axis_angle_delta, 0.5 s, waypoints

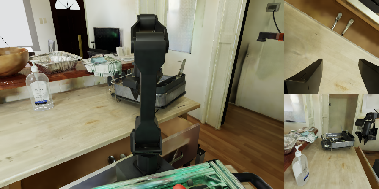R 215 -117 168, 6 7 -100, -53 85 3, 44. Camera -337 258 451, 75 -54 -39, -58 -81 0

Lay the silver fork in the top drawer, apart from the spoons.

rotation: -0.06 -0.06 1.00 36.0; gripper: 4.4
